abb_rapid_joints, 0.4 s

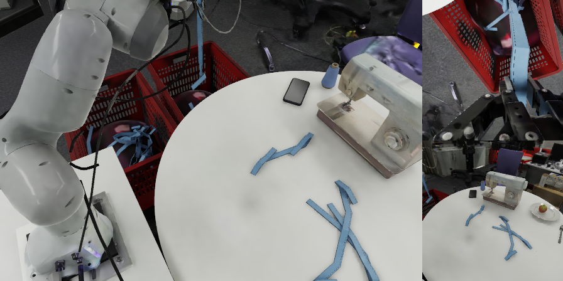R joints 17 43 34 -67 -24 123 -14, 633 523 328, 21 24 -95, -89 46 -9, 20. Camera 144 -432 843, 31 55 -77, 87 -49 0
MoveAbsJ [17.1,43.1,34.1,-67.3,-24.5,122.9,-14.1], vmax, fine, tool0;
g_MoveTo 20.2;

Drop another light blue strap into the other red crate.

MoveAbsJ [26.8,61.7,26.6,-56.7,-29.9,140.6,-7.7], vmax, fine, tool0;
g_MoveTo 0.2;
